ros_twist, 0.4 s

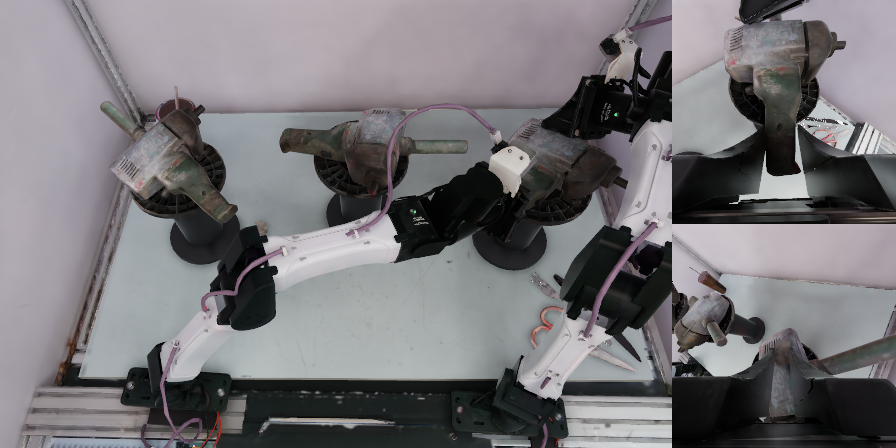R 445 -359 308, 69 56 -46, 42 -83 -37, 24. L 301 -281 247, 63 -71 -31, -71 -69 12, 47. Camera -192 -49 967, 52 8 -85, 8 -100 -4

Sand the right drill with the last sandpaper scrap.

right_twist: {linear: {x: -0.031, y: -0.027, z: 0.005}, angular: {x: -0.03, y: 0.02, z: -0.07}}
right_gripper: {position: 0.000}
left_twist: {linear: {x: 0.000, y: 0.000, z: 0.000}, angular: {x: 0.00, y: 0.00, z: 0.00}}
left_gripper: {position: 0.001}
